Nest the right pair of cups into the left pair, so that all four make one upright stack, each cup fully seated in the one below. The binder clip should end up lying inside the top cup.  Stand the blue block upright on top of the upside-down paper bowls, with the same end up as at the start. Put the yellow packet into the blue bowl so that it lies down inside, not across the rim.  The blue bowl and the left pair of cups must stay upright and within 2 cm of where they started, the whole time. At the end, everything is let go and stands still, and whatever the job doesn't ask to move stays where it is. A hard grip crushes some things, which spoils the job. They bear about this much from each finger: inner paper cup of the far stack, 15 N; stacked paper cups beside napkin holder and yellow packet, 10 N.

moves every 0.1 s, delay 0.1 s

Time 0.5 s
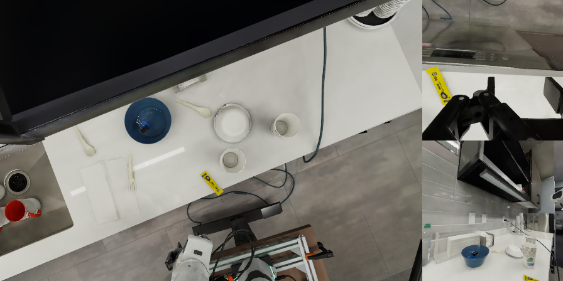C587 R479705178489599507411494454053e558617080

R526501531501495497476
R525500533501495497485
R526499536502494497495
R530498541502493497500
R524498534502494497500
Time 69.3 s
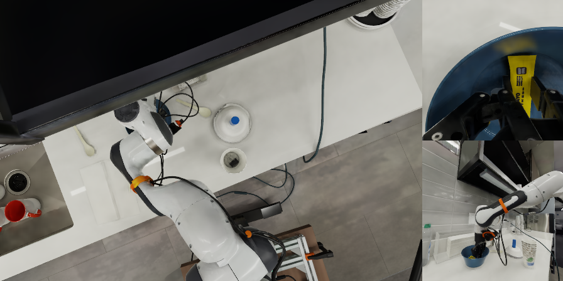C587 R443748274500600499423499436027e508645181

R499494501
R501496499
R502498498
R502499497
R502499497
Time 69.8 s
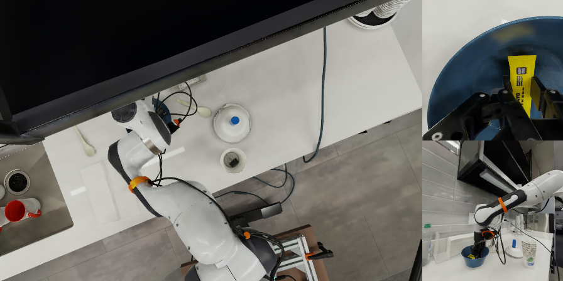C587 R442746275500600501424500436027e507645181

R501499497
R501499498
hold
hold
hold
R500499499500500500513
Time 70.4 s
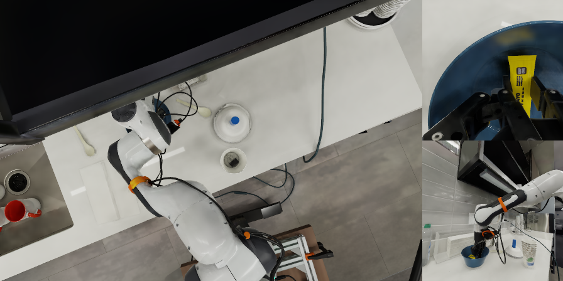C587 R442746275500600500424500436027e507645181

R500499499500500500513
R500499499500500500511
hold
hold
hold
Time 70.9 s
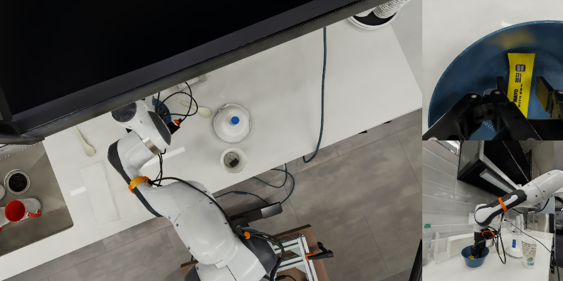C587 R442746275500600500424500436039e508645180

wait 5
R500490499
R500479499
R500462499
R500449498
R501440495
R503437491
R506439487
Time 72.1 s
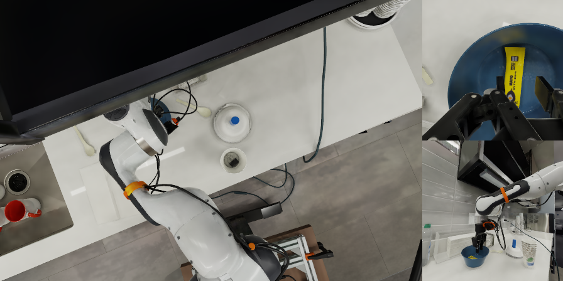C587 R443731274501600500423501436039e509640177

R508443484
R508453484
R508462484
R506479488
R504493492
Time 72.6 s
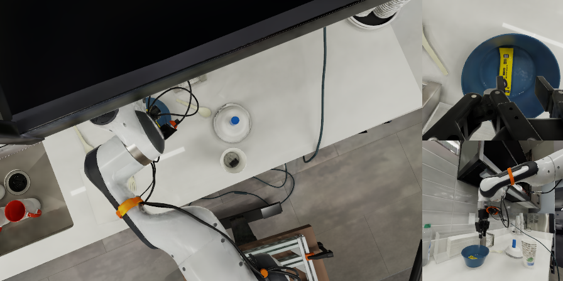C587 R445709270502600501423502436039e512631171

R502502495
R501506497
R501506498
R501505499
R500503500
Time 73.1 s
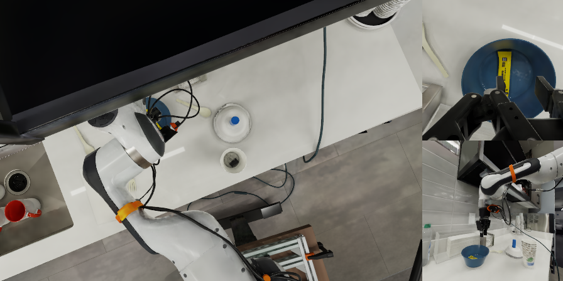C587 R446708268502600500423501436039e513630170

hold
R499500501
R498500502
R498500501
hold
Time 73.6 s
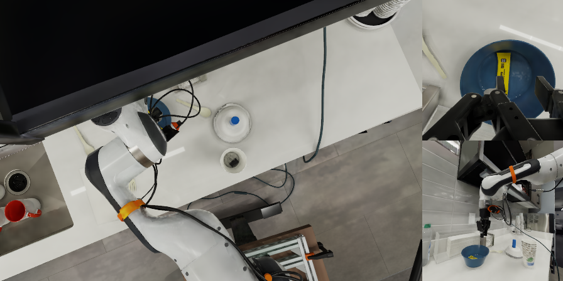C587 R446709268501600499424500436039e513630170

hold
hold
hold
hold
hold
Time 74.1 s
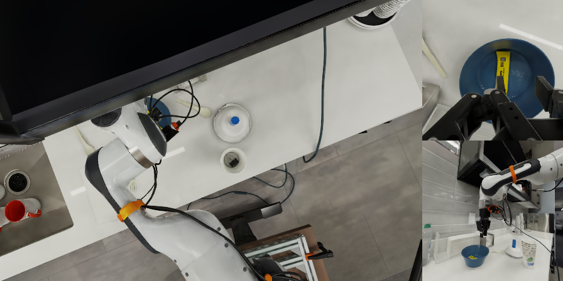C587 R446709268500600500424500435039e513629170

hold
hold
hold
hold
hold
